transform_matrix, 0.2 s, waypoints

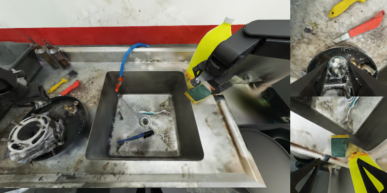R 490 -244 409, 8 -11 -99, 88 47 2, 96. L 420 481 373, 7 7 -99, 46 -89 -3, 52. Base. Camera 219 23 765, 50 0 -86, 0 -100 0
right matrix: -0.469 0.880 0.076 0.490 0.873 0.475 -0.108 -0.244 -0.132 0.016 -0.991 0.409; gripper: 0.096
left matrix: 0.886 0.459 0.074 0.420 0.454 -0.888 0.073 0.481 0.099 -0.031 -0.995 0.373; gripper: 0.052
base: 0.000 0.000 0.000

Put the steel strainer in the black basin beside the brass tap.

right matrix: -0.474 0.876 0.088 0.490 0.869 0.482 -0.111 -0.244 -0.140 0.024 -0.990 0.409
left matrix: 0.886 0.459 0.074 0.422 0.454 -0.888 0.073 0.476 0.099 -0.031 -0.995 0.337; gripper: 0.010
